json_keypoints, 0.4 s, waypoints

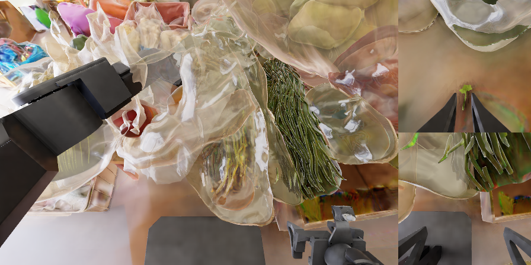R 236 -249 35, 60 0 -80, 0 -100 0, 100. L 749 108 23, 41 -22 -88, -47 -88 0, 19. Base. Camera 219 26 533, 50 0 -87, 0 -100 0
{"right": {"points": [163.4, -249.7, 130.3, 235.6, -189.6, 34.7, 235.7, -309.1, 34.3]}, "left": {"points": [699.7, 134.9, 129.0, 739.8, 90.9, 23.0, 758.2, 125.1, 22.8]}, "base": [0.0, 0.0, 0.000]}

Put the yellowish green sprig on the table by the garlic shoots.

{"right": {"points": [163.1, -249.7, 130.0, 235.0, -189.6, 34.2, 235.1, -309.0, 33.8]}, "left": {"points": [683.8, 130.8, 153.3, 724.4, 85.3, 48.0, 743.7, 120.6, 47.8]}}
